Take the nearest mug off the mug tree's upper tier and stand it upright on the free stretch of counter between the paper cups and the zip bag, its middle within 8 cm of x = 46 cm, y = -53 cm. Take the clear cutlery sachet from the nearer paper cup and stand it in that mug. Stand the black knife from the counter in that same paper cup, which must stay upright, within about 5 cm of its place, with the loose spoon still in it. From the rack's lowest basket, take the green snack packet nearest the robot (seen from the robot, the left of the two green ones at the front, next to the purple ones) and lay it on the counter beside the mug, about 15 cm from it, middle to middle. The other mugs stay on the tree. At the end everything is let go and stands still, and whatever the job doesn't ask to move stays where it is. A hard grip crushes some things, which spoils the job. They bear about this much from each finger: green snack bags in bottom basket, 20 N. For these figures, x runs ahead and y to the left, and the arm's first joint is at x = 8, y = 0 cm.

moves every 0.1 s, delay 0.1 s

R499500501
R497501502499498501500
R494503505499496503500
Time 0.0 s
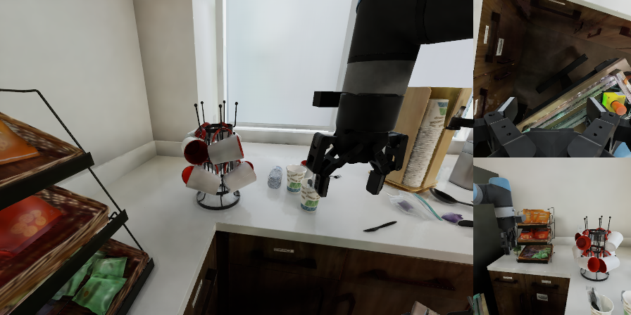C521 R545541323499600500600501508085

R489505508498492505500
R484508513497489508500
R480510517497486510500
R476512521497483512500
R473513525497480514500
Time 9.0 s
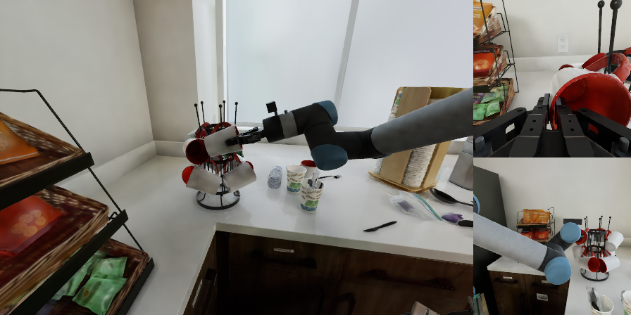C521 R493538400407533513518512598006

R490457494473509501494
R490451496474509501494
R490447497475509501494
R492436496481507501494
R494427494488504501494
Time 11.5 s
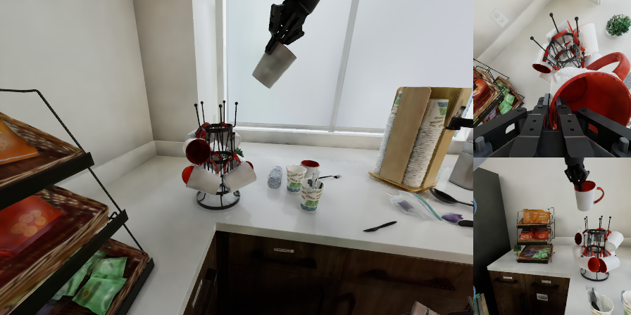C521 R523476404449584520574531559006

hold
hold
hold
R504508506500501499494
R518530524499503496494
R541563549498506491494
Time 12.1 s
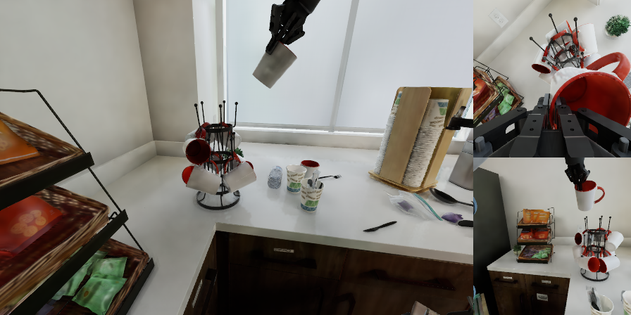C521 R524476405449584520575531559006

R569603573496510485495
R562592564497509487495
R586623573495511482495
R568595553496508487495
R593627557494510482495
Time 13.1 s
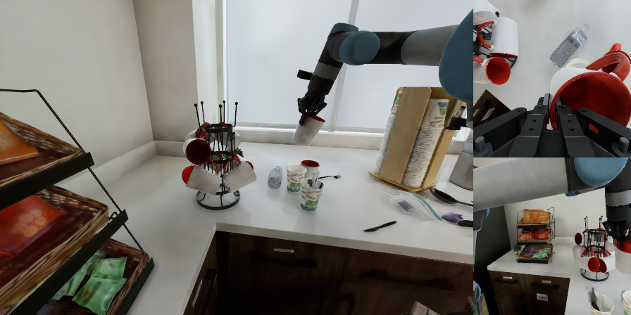C521 R569537436481596518590511541006

R600624503491509483495
R576595498493507487495
R590611488491508485495
R567583488493506489495
R575592479492506487495
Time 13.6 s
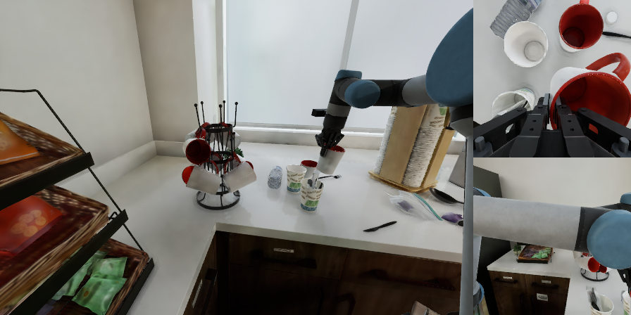C521 R593567437495599512594501534006

R571587474491505488495
R561575474492505489495
R544554479494503492495
R527534486496502495495
R514519492498501498495
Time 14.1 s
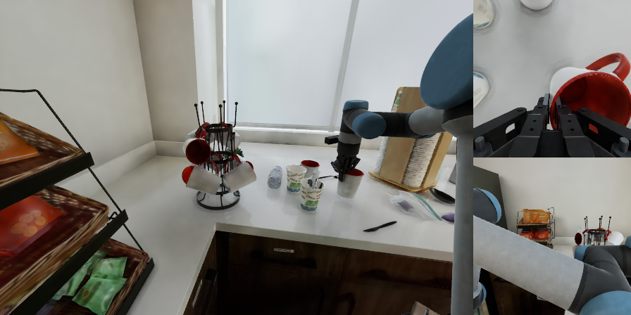C521 R612590430507600504595492529006

R507510496
R503505498
R502503499
R501502499
hold
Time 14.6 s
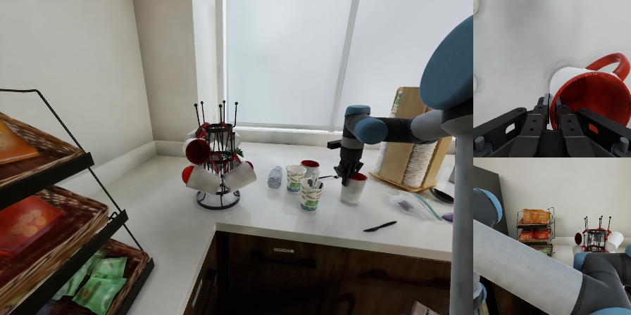C521 R614593429508600503595492529006

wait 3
R499501500
hold
R499503500
R499503500
R499504500
R499504500
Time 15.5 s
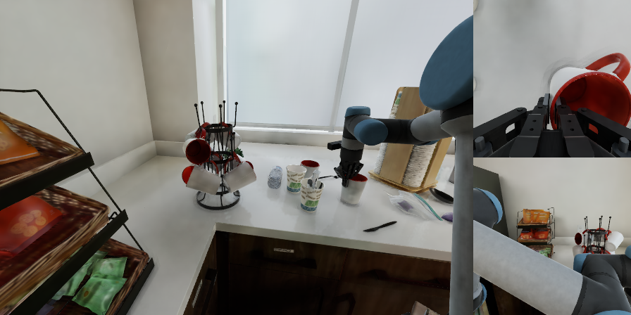C521 R614594429508600502595492529006

R499503500
R499503500
R499503500
R499504500
R499504500
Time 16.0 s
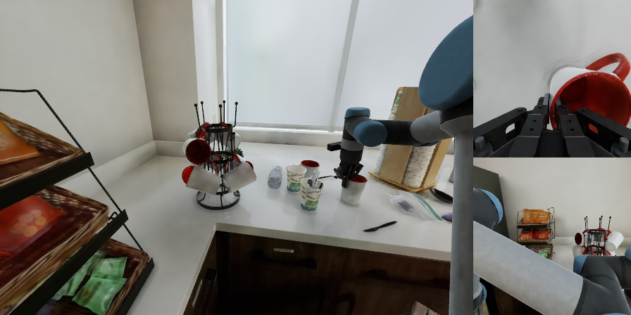C521 R614595429508600502595492529006

R499504500
R499504501
R499503501
R499504500
R500500500
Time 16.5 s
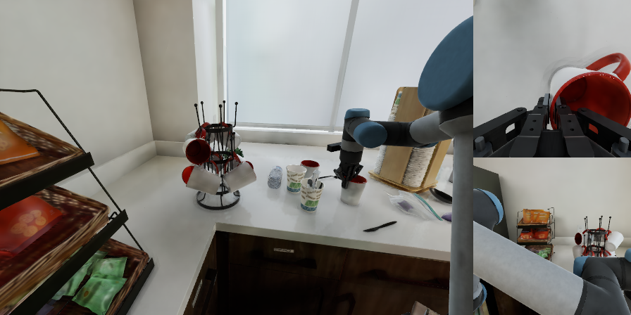C521 R615596429508600503595491529006

hold
R500499500
hold
R500499500500500500540
R500499500500500500540
R500499500500500500540
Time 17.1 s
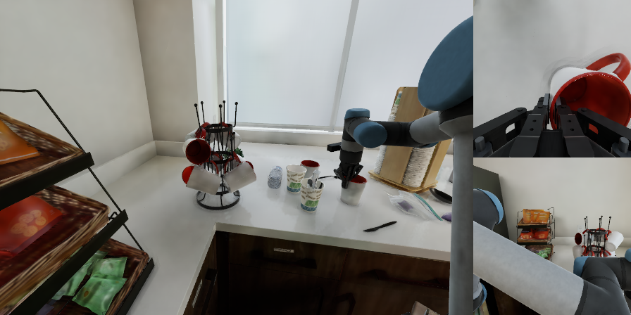C521 R615596429508600503595491529006

R500499500500500500540
R498481499500500500540
R497463499500500500528
R495446498500500500513
R494434498501500500510
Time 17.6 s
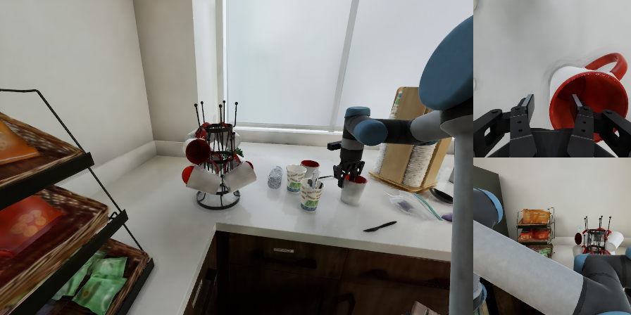C521 R615593429508600502595492529048

R492428497501500500506
R490426496
R478429489503501501500
R467434482505502502500
R454439474508502503500
